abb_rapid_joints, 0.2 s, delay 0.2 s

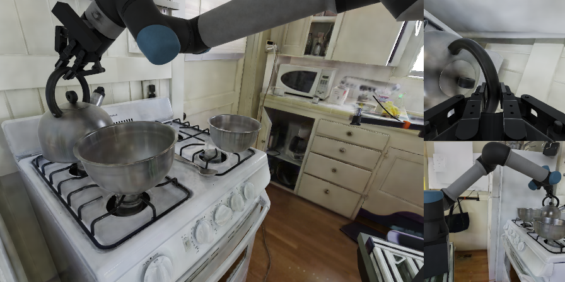R joints -193 -43 60 -152 -72 -110, 947 1 264, 73 15 -67, 64 18 74, 18. Camera 406 381 340, 31 -86 -41, -93 -37 6
MoveAbsJ [-192.7,-42.7,59.8,-152.4,-72.2,-109.7], vmax, fine, tool0;
g_MoveTo 17.8;

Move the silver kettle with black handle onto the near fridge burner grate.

MoveAbsJ [-192.7,-42.4,60.2,-152.9,-72.3,-109.7], vmax, fine, tool0;
g_MoveTo 0.0;
